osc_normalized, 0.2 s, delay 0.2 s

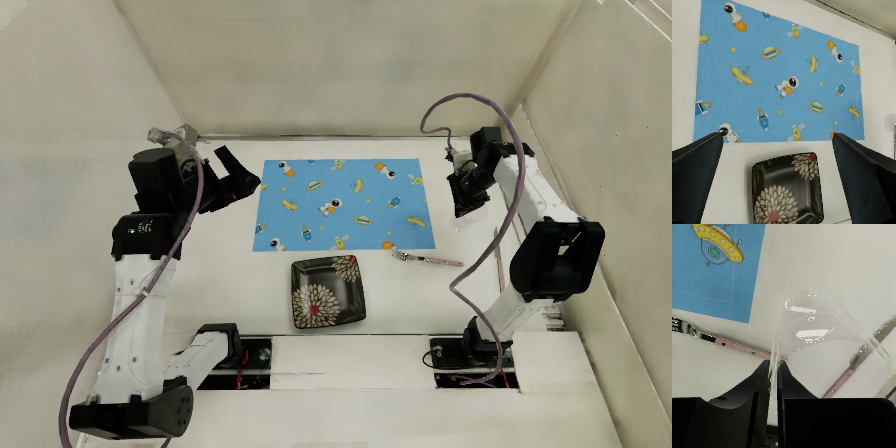R 346 -303 134, 24 8 -97, 26 -97 -2, 6. L 297 250 320, 85 -26 -45, 0 -86 51, 95. Camera -111 43 853, 50 -1 -86, -1 -100 0

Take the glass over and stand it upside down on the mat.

[-0.025, 0.146, 0.039, 0.217, 0.027, -0.036, 1.00, 0.007, -0.103, -0.116, -0.176, 0.069, -0.112, -1.00]
